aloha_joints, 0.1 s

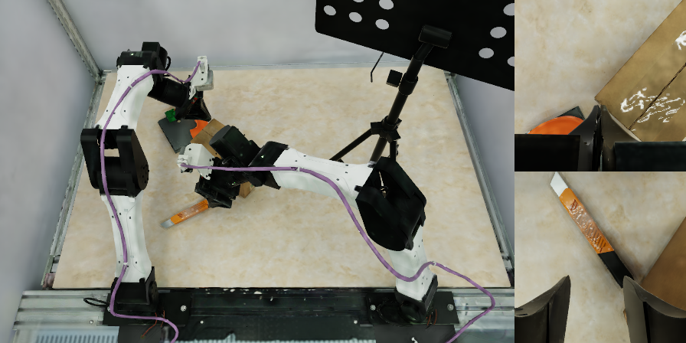R joints 57 116 92 -24 -18 -20, 253 154 103, 7 71 -70, 99 -11 -1, 52. L joints -2 130 124 -76 53 81, 459 175 140, 4 -80 -60, -100 -6 1, 0. Camera -158 16 950, 48 3 -87, 0 -100 -3
[-0.042, 2.275, 2.163, -1.318, 0.932, 1.409, 0.00, 0.991, 2.032, 1.601, -0.411, -0.314, -0.357, 0.59]

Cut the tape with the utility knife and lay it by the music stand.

[-0.042, 2.270, 2.201, -1.389, 1.004, 1.457, 0.00, 1.019, 2.191, 1.805, -0.509, -0.412, -0.507, 0.58]
